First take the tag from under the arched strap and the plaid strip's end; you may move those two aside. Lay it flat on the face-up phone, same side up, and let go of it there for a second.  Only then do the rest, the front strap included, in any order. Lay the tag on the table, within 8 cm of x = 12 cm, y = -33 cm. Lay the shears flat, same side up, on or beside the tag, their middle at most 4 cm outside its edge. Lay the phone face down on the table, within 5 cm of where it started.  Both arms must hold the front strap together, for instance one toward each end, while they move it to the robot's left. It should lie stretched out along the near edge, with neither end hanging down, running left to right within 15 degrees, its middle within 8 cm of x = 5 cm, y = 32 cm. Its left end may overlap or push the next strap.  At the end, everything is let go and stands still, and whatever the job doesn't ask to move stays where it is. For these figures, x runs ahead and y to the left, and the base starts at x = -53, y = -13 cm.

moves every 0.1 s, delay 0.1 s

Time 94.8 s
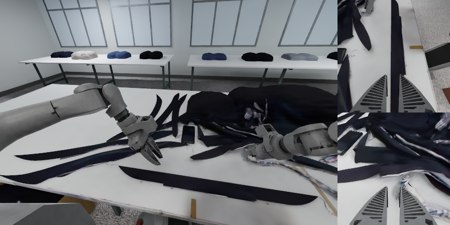C531 R596637372493582557599499514031e626564249 L489620350549587491481500402030e392532296 E500530

R500507502
R500506501
R501507501
R500507501
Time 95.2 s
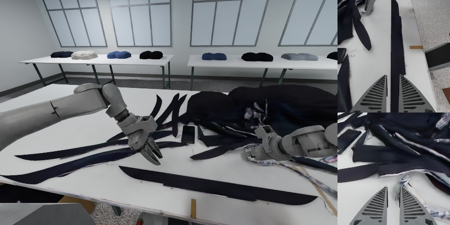C531 R596639372493582557599499514031e625566249 L489620350549587491481500402030e392532296 E500530

R500505501
R500503501
R500502501
R500502501
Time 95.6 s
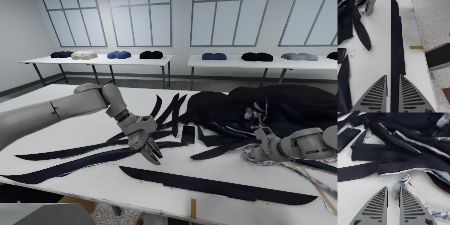C531 R596641372493582557599499514031e624566248 L489620350549587491481500402030e392532296 E500530

R500502501
R500502501
R500502501
R500503501
